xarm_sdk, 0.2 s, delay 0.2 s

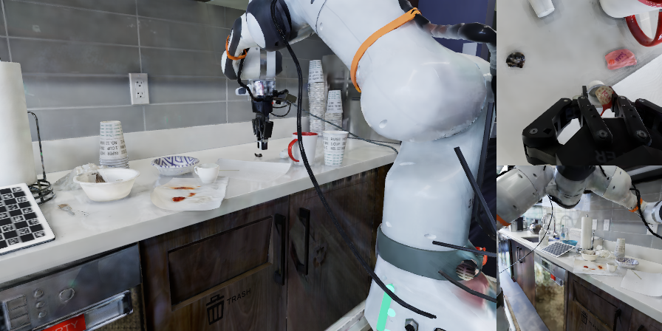R 670 -318 69, -1 0 -100, -93 37 1, 32. Camera -182 486 270, 74 -64 -23, -66 -75 0
arm.set_servo_cartesian([670.0, -318.4, 69.2, 179.7, -0.3, -111.5])
arm.set_gripper_position(312)

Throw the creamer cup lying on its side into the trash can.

arm.set_servo_cartesian([669.5, -318.4, 69.5, 179.9, -0.1, -111.5])
arm.set_gripper_position(314)
